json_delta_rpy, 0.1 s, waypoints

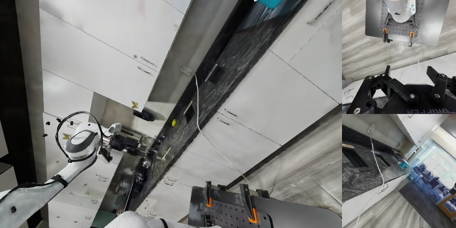R 258 111 326, -8 -24 -97, -10 97 -23, 88. Camera 132 -454 406, 57 79 -21, 24 -40 -89

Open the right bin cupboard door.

{"arm": {"position": {"x": 9.4, "y": -6.1, "z": -5.0}, "grip": 0.55}}
